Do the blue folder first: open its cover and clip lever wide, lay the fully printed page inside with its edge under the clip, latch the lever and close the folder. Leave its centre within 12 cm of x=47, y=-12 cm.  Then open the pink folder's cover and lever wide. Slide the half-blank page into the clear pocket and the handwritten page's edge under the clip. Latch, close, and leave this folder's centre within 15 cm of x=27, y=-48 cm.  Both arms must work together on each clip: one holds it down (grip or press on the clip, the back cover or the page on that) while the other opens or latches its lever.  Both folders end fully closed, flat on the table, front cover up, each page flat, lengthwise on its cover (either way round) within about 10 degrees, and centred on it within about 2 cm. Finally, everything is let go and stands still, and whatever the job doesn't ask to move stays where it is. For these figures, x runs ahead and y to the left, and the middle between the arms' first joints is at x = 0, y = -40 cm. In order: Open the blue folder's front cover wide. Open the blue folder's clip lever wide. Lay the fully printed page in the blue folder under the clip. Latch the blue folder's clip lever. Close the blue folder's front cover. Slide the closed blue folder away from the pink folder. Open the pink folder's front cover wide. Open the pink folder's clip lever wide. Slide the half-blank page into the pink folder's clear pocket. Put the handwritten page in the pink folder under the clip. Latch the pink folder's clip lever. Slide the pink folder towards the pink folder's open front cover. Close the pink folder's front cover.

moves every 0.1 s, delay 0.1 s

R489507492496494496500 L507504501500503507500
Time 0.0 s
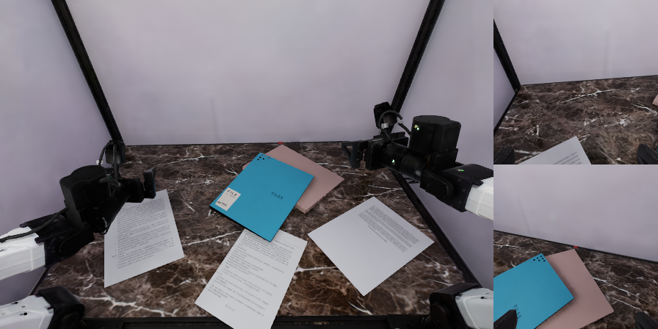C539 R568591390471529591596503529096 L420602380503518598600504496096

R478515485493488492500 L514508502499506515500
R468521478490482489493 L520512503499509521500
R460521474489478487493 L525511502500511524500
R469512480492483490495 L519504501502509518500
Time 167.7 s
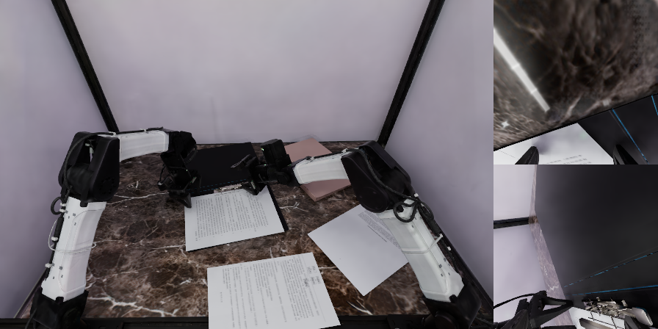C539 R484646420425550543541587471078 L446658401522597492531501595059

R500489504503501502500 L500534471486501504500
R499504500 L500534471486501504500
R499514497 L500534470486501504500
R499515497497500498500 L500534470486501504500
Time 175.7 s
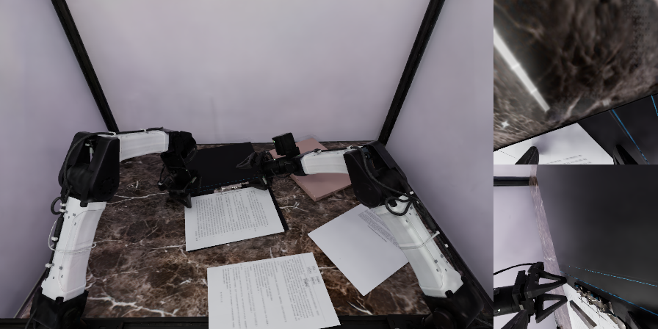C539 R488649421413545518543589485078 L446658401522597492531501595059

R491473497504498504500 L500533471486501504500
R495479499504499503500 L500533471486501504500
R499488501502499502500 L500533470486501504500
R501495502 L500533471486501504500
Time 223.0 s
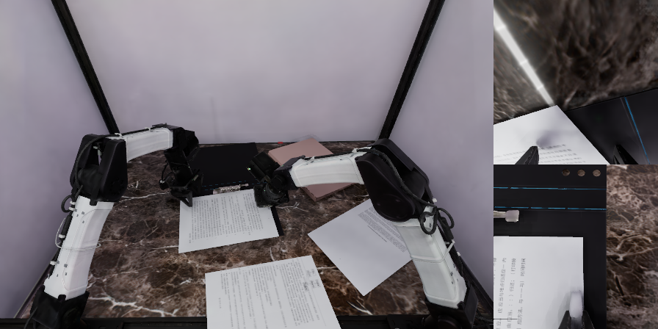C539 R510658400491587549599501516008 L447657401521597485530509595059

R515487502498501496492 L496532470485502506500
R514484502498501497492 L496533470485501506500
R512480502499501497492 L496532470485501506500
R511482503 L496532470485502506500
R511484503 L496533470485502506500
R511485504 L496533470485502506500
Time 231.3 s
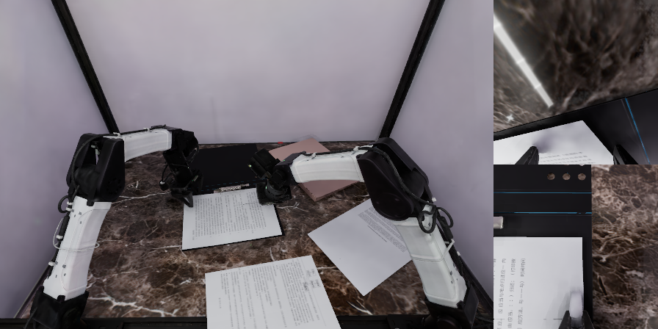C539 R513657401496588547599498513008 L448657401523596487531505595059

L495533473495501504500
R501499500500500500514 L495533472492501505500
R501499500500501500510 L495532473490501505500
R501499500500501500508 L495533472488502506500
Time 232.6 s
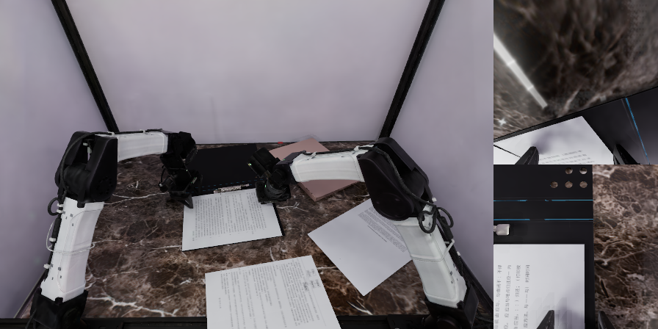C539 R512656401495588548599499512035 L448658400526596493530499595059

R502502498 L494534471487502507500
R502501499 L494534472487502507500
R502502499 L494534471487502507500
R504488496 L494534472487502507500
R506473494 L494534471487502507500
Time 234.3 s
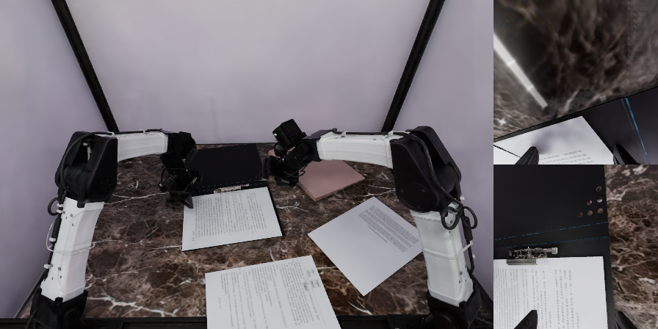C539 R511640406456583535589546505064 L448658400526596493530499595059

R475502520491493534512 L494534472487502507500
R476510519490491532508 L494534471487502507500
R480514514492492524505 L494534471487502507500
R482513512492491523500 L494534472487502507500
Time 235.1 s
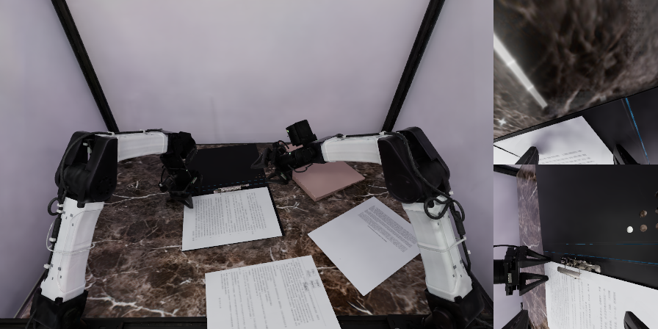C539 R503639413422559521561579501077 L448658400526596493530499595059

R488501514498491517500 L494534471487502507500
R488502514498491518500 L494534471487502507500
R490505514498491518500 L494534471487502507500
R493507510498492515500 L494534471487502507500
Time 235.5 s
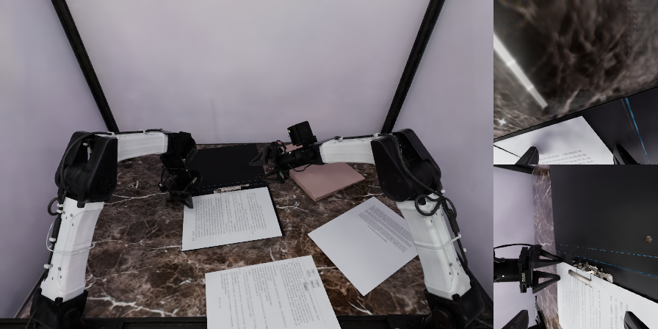C539 R501639416415550517551586502077 L448658400526596493530499595059

R495506507499493511500 L494534472487502507500
R496503506500494508500 L494534471487502507500
R497501506501495507500 L494534471487502507500
R498503506501496506500 L495534471487502507500
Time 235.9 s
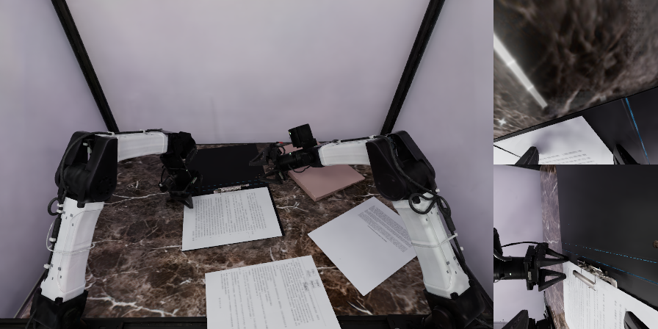C539 R500639417412545514545589502077 L448658400526596493530499595059

R499506505501496505500 L494534472487502507500
R500508504500497504500 L494534472487502507500
R500506503500498502500 L494534472487502507500
L494534471487502507500
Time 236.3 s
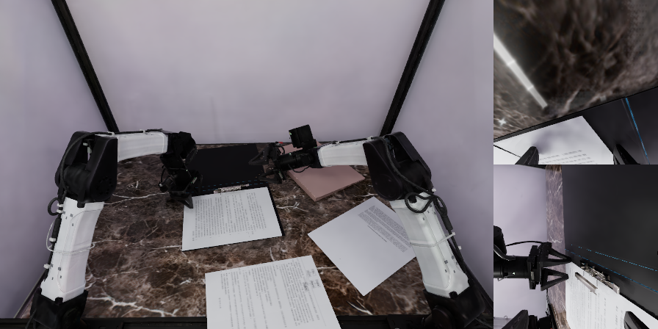C539 R500640418410541512542591503077 L448658400526596493530499595059

R499497500 L494534471487502507500
R499496500 L494534471487502507500
R499498499 L494534471487502507500
L494534471487502507500
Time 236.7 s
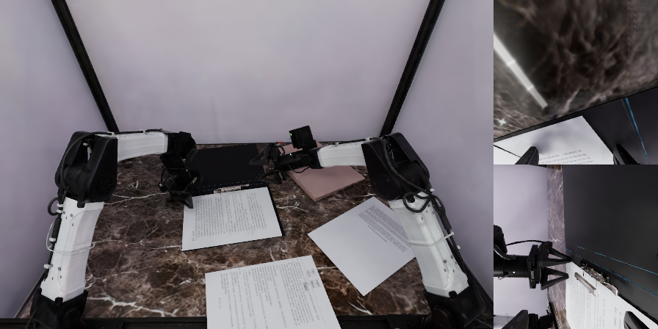C539 R499641418409540511541591504077 L448658400526596493530499595059

L494534472487502507500
R498506499500500500500 L494534472487502507500
R497512498500499500500 L494534472487502507500
R496516498 L494534471487502507500
R497518498 L494534471487502507500
R497520497 L494535472486502507500
R496518496 L494535472486502507500
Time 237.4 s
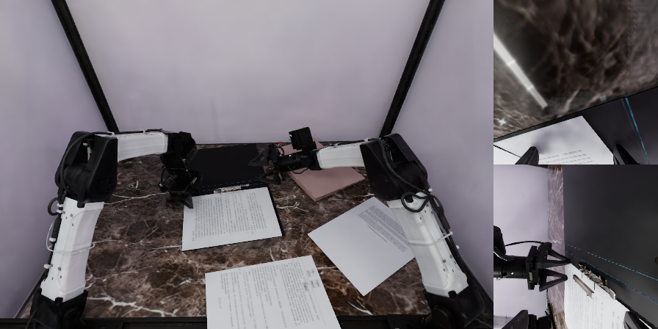C539 R499642419409539511540592505077 L448658400526596493530499595059

R495517496 L494535471486502507500
R495517495498498499500 L494535471486502507500
R494519494 L494535471485502507500
R493519494 L494535472485502508500
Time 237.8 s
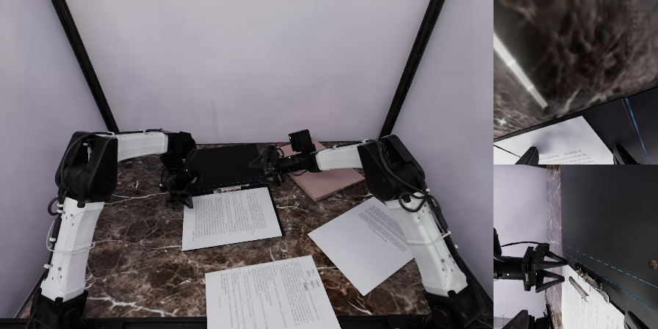C539 R499644419409539511540592505077 L448658400525596493530499595059

R492515494 L494535471485502508500
R492510494 L494535472486502507500
R493506494 L494534472486502507500
R493504495 L494534472486502507500
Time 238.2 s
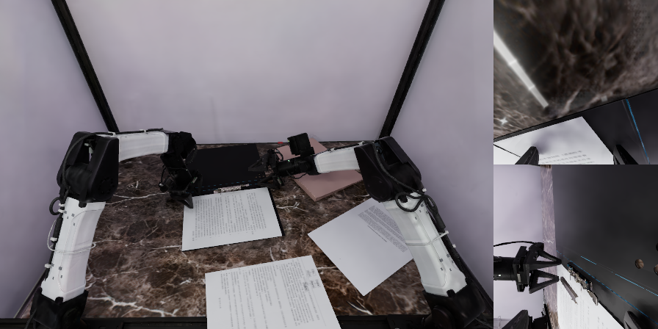C539 R499648419409540510541591504077 L448658400525596492530500595059

R494505495 L494534472486502507500
R494505495 L494535471486502507500
R495505496 L494534472487502507500
R496505497 L494534472487502507500
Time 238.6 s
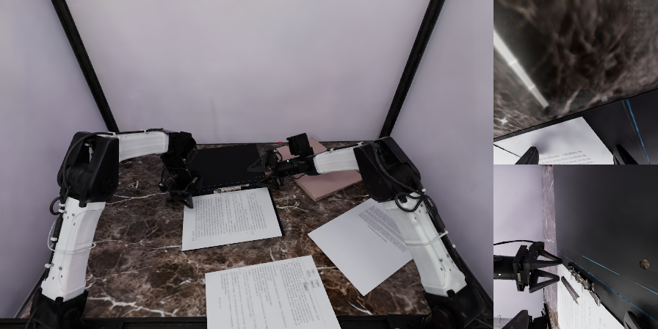C539 R498648418409540510540591504077 L448658400525596492530500595059

R499503499 L494534472487502507500
L494534472486502507500
L494535471486502507500
L494534472487502507500
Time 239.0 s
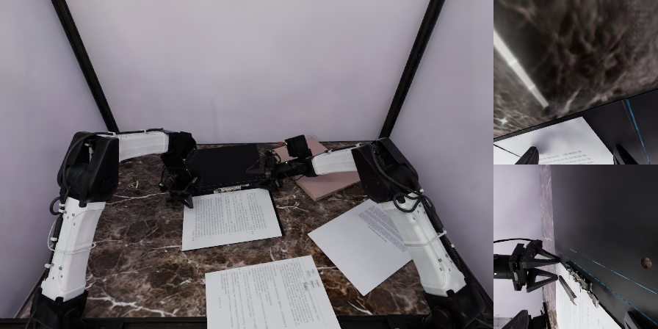C539 R497649417409540509541591504077 L448658400525596492530500595059

L494534472487502507500
L494535472486502507500
L494535472486502507500
L494535471486502507500
L494535471486502507500
L494535471486502507500
L494535472486502507500
L494535472486502507500
L494535472486502507500
L494535472486502507500
L494535471486502507500
L494535472486502507500
L494535472486502507500
R496499499 L494535471486502507500
R492499498 L494535471486502507500
R489500498 L494535471486502507500
R486501496 L494535472486502507500
R484504495 L494535471486502507500
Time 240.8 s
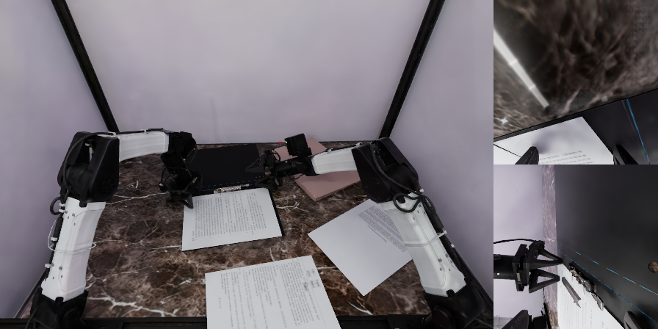C539 R496647418409539509540592506077 L448658400525596492530500595059

R483506495 L494535472486502507500
R484508496 L494535471486502507500
R485509498499503498500 L494535472486502507500
R486509498499503498500 L494535471486502507500
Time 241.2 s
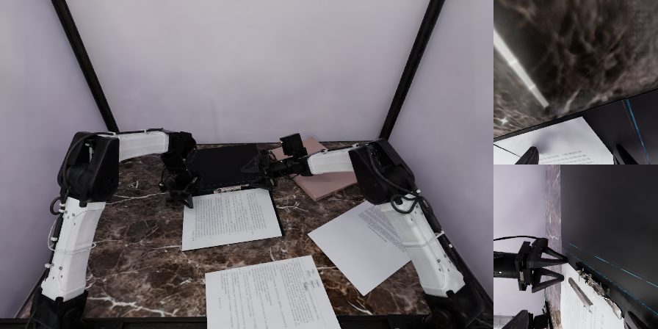C539 R492646417408539508539592507077 L448658400525596492530500595059

R484509498499503499500 L494535472486502507500
R484508497 L495535472486502507500
R485508496 L495535472486502507500
R485504495 L495535472486502507500
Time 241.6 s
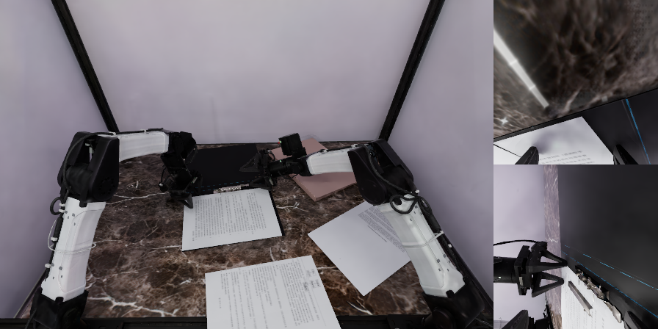C539 R491647417409539509540592504077 L448658400525597492530500595059

R484501494 L495535471486502507500
R484498494 L495535471486502507500
R483495494 L494535471486502507500
R482491494 L494535471486502507500
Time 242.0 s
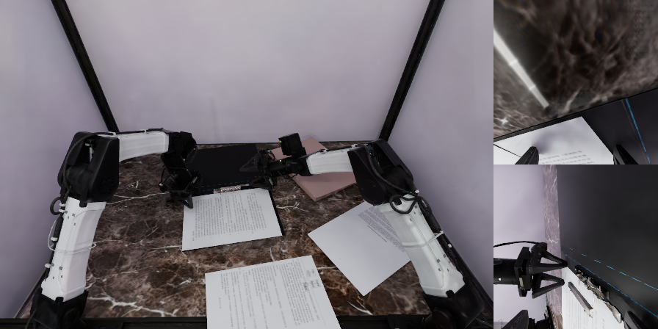C539 R491647418409540510540592503077 L448658400525597492530501595059

R481488493 L495535471486502507500
R480485493 L495535471486502507500
R478483492503499501500 L495535471486502507500
R477480492503498501500 L495535471486502507500
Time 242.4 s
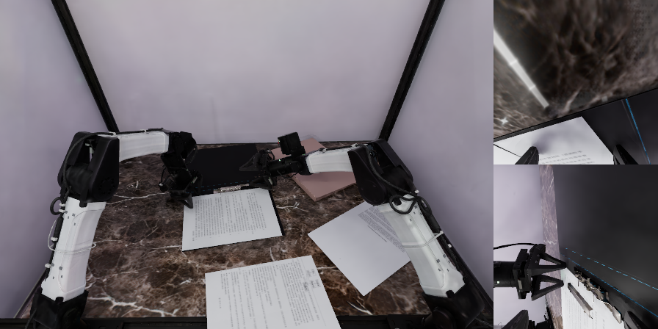C539 R491647418410542510542591501077 L448658400525597492530501595059

R475477491504498502500 L495535471486502507500
R473475490504498503500 L495535471486502507500
R471474489505497504500 L494535471486502507500
R469471489505497504500 L495535471486502507500
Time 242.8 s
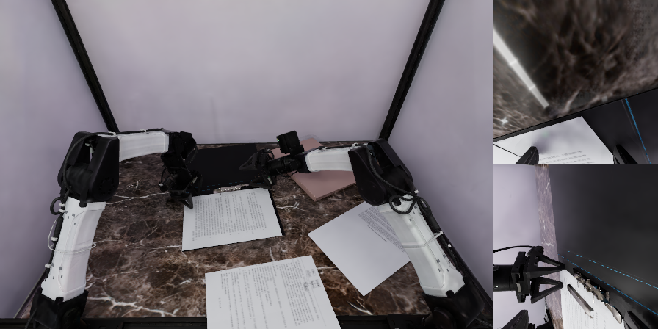C539 R491647418411544511544590499078 L448658400525597492530501595059

R467469488506496504500 L495535471486502507500
R465468487506496505500 L495535472486502507500
R463468485506495506500 L495535471486502507500
R462471483505495506500 L495535471486502507500
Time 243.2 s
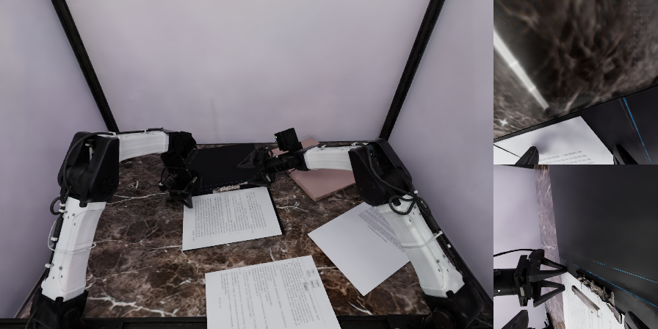C539 R490645419412545512545589498078 L447658401523597492530501595059

R461473482505494506500 L496535471486502506500
R461475481504494505500 L497535471486502506500
R461478479504494505500 L498535471485502505500
R464485478502494504500 L498535471485502505500
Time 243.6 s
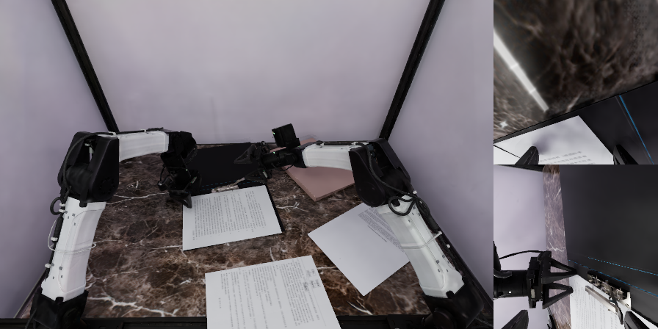C539 R486639420411543514544590501078 L446658401522597492530501595059

R467493478500495503500 L498535470485502505500
R479498488 L499535470485502505500
R491500499 L498535470485502504500
R497503504 L498535470485502505500
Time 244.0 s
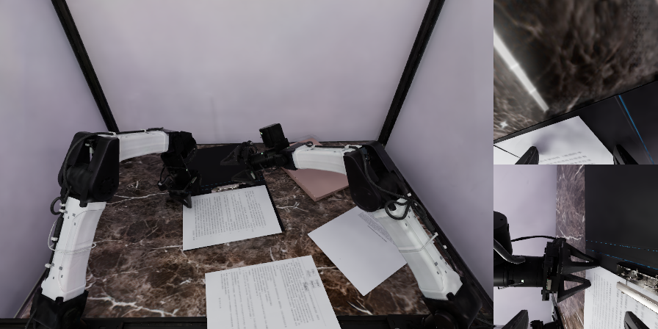C539 R476635413409540508541591506078 L446658401522597492530501595059

R499506503 L499535470485502504500
R500506504 L498535470485502505500
R500506504 L498535470485502505500
R500506503 L498535470485502504500
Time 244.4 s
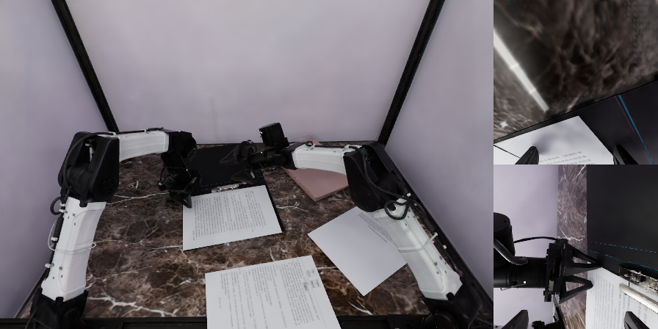C539 R475634413409540508540591506078 L446658401522597492530501595059

R500506503 L498535471485502504500
R500504503 L498535470485502505500
R500501503 L499535470485502504500
R500500502 L498535470485502504500
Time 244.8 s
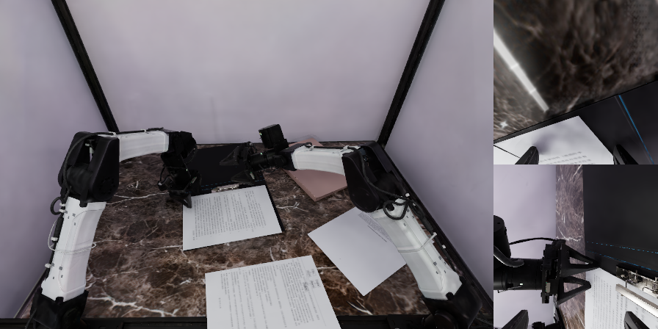C539 R475636413409540508540591504078 L446658401522597492530501595059

L498535470485502505500
L498535470485502505500
L499535470485502504500
L498535470485502504500
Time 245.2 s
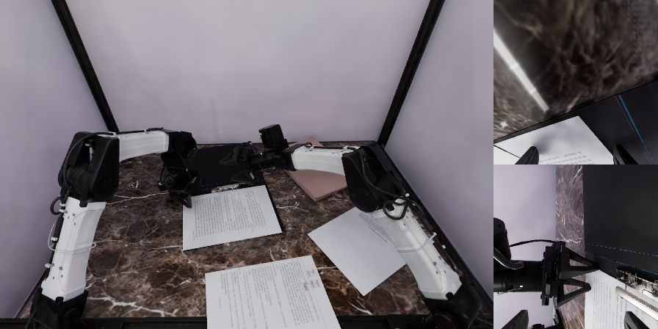C539 R475636414409540509540591504078 L446658401522597492530501595059

L499535470485502504500
R509501505498507499500 L499535470486502504500
R517502510496514498500 L498535470486502504500
R525503513494520498500 L498535470487502504500
R530492517494524499500 L499536470487502504500
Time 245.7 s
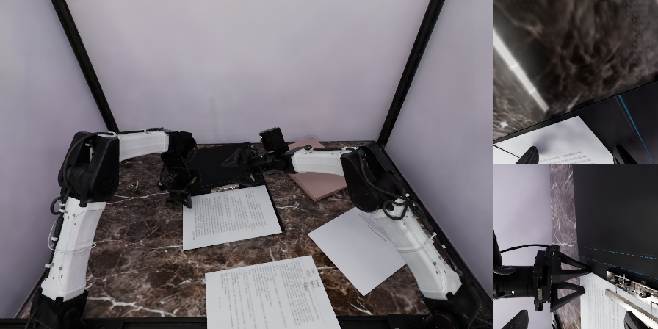C539 R477641414410542513542591499078 L446658401522597492530501595059

R532477522496526500500 L499535471487502504500
R536480525496528500500 L499534472488502504500
R535485523498528500500 L499534472488502504500
R535487520500528501500 L499534472487502504500
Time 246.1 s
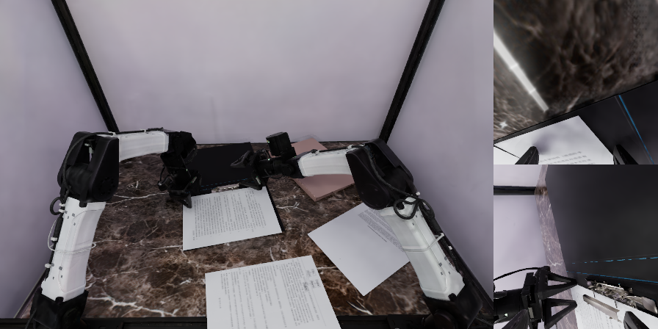C539 R485644419417547530544588482077 L446658401522597493530500595059

R531488517502527501500 L499534473487502504500
R527486516503524502500 L499534473487502504500
R521481515505519503500 L498536471487502504500
R513481512505513503500 L498536471487502504494
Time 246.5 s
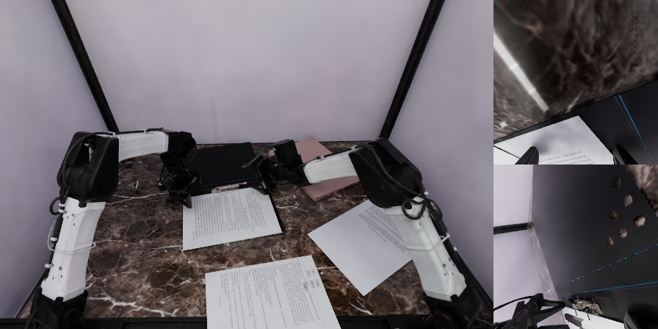C539 R494650421427551546541586469077 L447658401522597493530500595059

R507483508505508503500 L498536471487502504494
R504486505504505502500 L499534473487502504495
R503490502503503502500 L499534473488502504500
R503492500502502501500 L498535473487502505500
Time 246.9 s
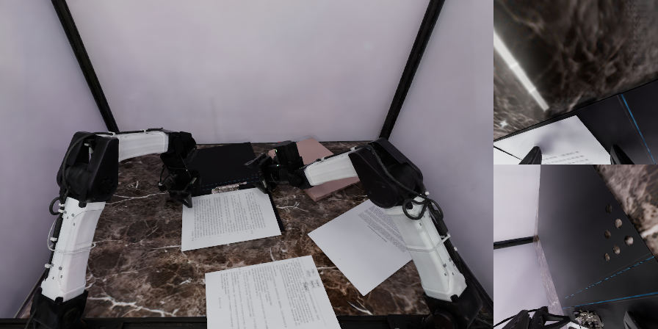C539 R496649424430548553537587469077 L447658401523597492530500595054

R502496499 L498536472487502505500
R501499498 L498534473488502505500
R500502497 L498536472487502505500
R500503498 L498536472487502505500
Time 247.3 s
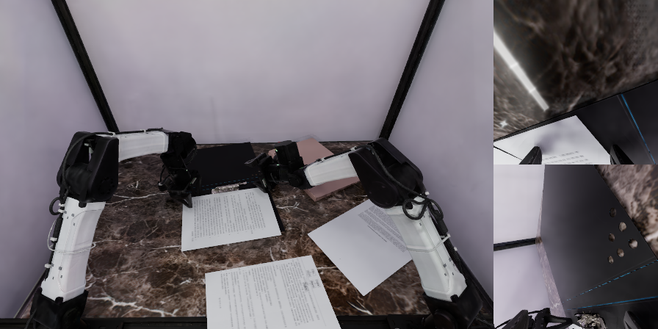C539 R496648425430547554536588469077 L447658401523597492530500595054

R501504497 L498535472487502505500
R501505496 L498536472487502505500
R501506496 L498536472487502505500
R501506496 L497536472487502505500
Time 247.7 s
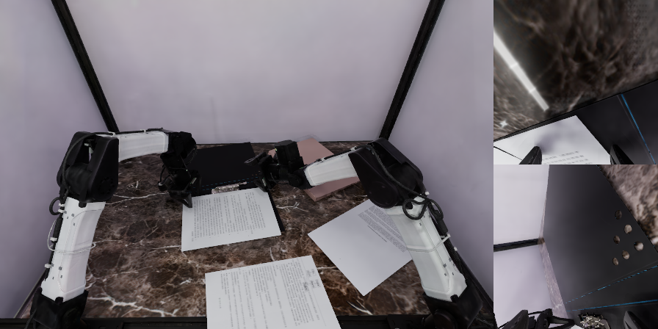C539 R496647425430546555535589470077 L447658401523597492530500595054

R501506496 L498536472487502505500
R501506496 L498536472487502505500
R500505496 L498536472487502505500
R499502497 L497536472487502505500
R498499498 L498536472487502505500
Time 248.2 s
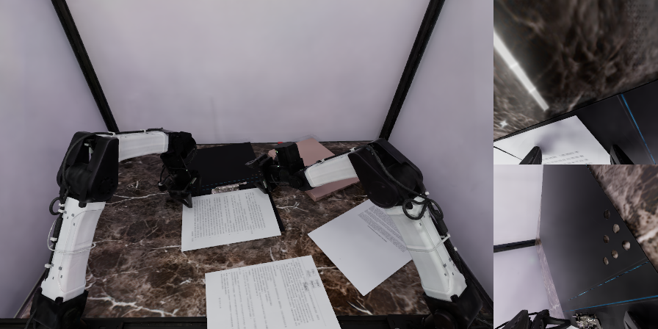C539 R496649425431547555536588469077 L447658401523597492530500595054

R498498499 L498536472487502505500
R498498499 L498536472487502505500
R499498500 L497536472487502505500
R500498500 L498536472487502505500
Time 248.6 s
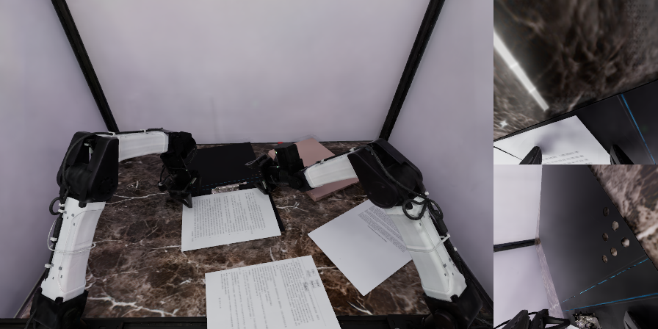C539 R496649424431547555536588469077 L447658401523597492530500595054

L498536472487502505500
L498536472487502505500
L498536472487502505500
L498536472487502505500
L498536472487502505500
L497536472487502505500
R500487500 L497536472487502505500
R500475500 L498536472487502505500
R504471486499502499500 L498536472487502505500
R507466473499505498500 L498536472487502505500
R508465469499506498500 L498536472487502505500
R507467465499507498500 L498536472487502505500
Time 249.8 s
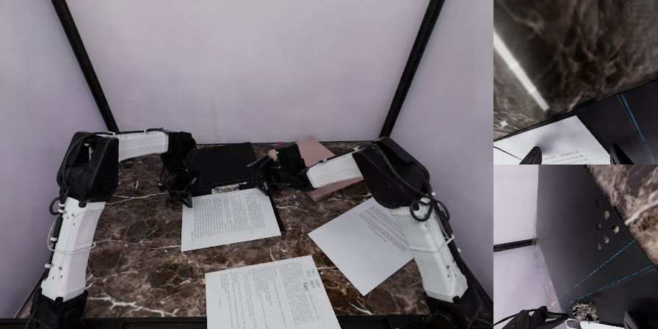C539 R498647419433550555537586466077 L447658401523597492530500595054

R509473465498509498500 L498536472487502505500
R516484461496511496500 L497536472487502505500
R514488469497509496500 L497536472487502505500
R514487469497510496500 L498536472487502505500
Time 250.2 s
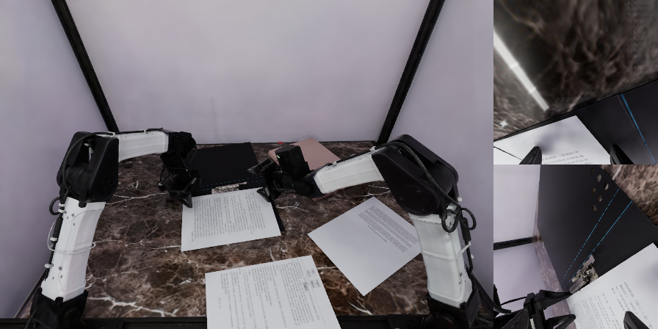C539 R499642407437553557538585462077 L447658401523597492530500595054

R515487468497511496500 L498536472487502505500
R518490461496512495500 L498536472487502505500
R514490471497510496500 L497536472487502505500
R514492472499508498500 L498536472487502505500
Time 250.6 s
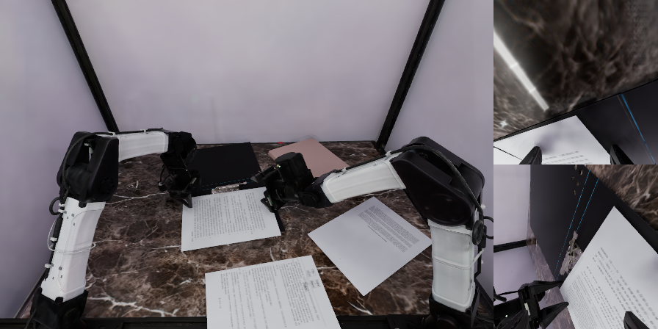C539 R501640395443557559538582457077 L447658401523597492530500595054

R517498471499506499500 L498536472487502505500
R520504461499505498500 L498536472487502505500
R512497472501503500500 L497536472487502505500
R508491475503503502500 L498536472487502505500
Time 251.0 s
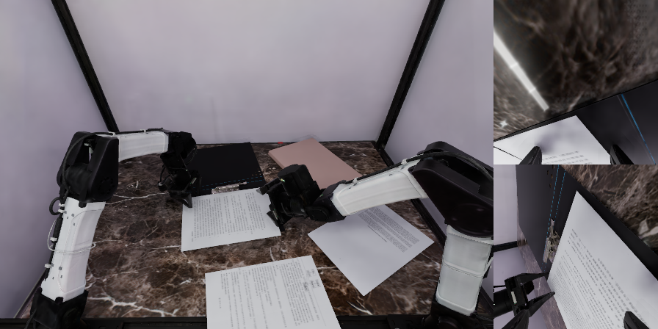C539 R506643383448562559540579453077 L447658401523597492530500595054

R508491475504503503500 L498536472487502505500
R512497468503504502500 L498536472487502505500
R511499466502503502500 L498536472487502505500
R508498473503503503500 L498536472487502505500
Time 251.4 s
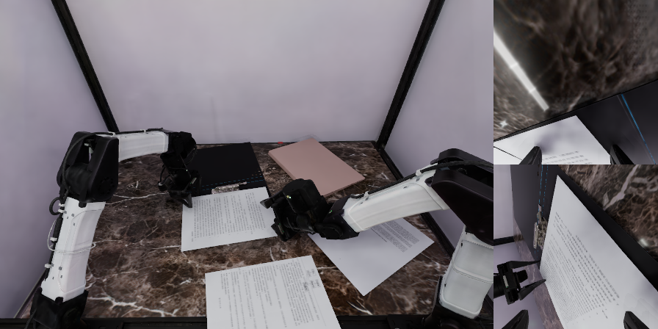C539 R508645372447561559540579454077 L447658401523597492530500595054

R508497481503504503500 L497536472487502505500
R506496489503504502500 L498536472487502505500
R504498496502504502500 L498536472487502505500
R502500501502504502500 L498536472487502505500
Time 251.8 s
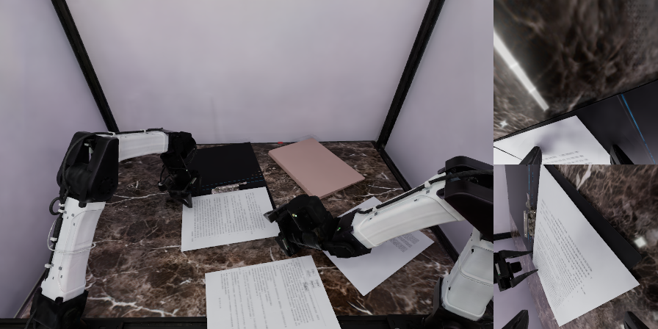C539 R510647364447561559539579454077 L447658401523597492530500595054

R502503503502503502500 L497536472487502505500
R502507502502503501500 L497536472487502505500
R502508501 L498536472487502505500
R503512501 L498536472487502505500
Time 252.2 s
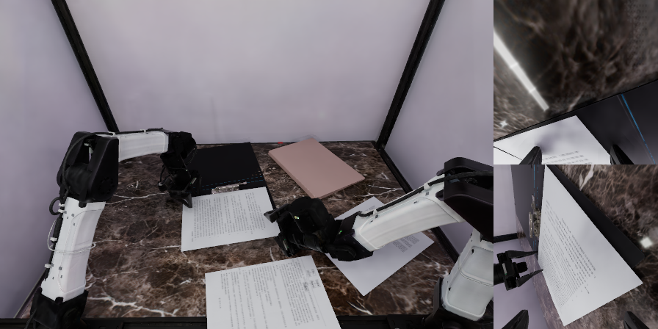C539 R510646365446558561536582455077 L447658401523597492530500595054

R503513502 L498536472487502505500
R503515502 L498536472487502505500
R503515502 L497536472487502505500
R503512502 L497536472487502505500
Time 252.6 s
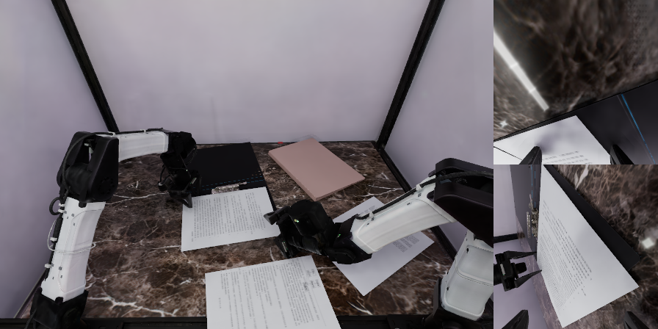C539 R509648365446557562535582455077 L447658401523597492530500595054

R503508502 L498536472487502505500
R503506502 L498536472487502505500
R504507502 L498536472487502505500
R504507502499501497500 L497536472487502505500
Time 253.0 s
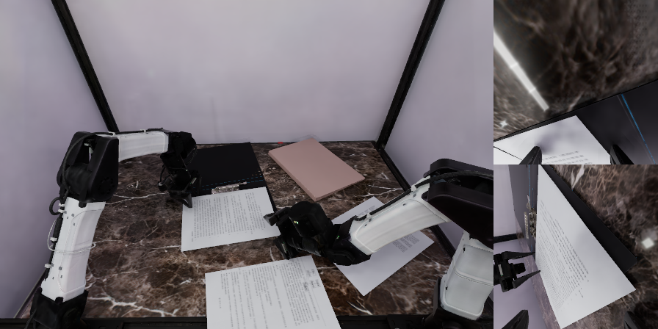C539 R509649365446557562535582455077 L447658401523597492530500595054

R504507501499501497500 L498536472487502505500
R503505501 L498536472487502505500
R503504501 L498536472487502505500
R502503501 L497536472487502505500
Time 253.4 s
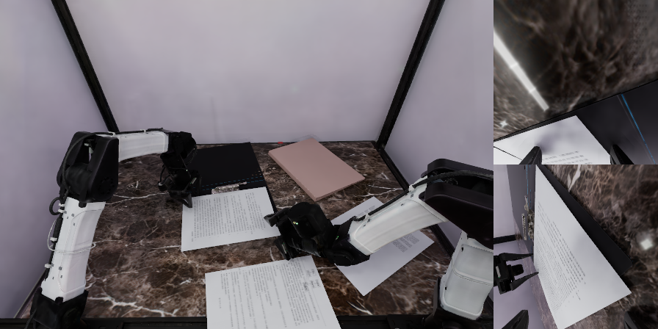C539 R510650365447557562536582455077 L447658401523597492530500595054

R502502501 L497536472487502505500
L498536472487502505500
L498536472487502505500
R500501502 L498536472487502505500
R499501504 L498536472487502505500
R499501506 L498536472487502505500
R498501509 L497536472487502505500
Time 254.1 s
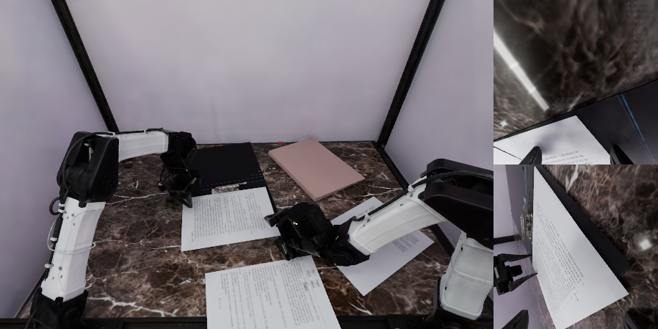C539 R510651365447558562536581455077 L447658401523597492530500595054

R497500510 L497536472487502505500
R497500510 L497536472487502505500
R496500509 L498536472487502505500
R496500509 L498536472487502505500
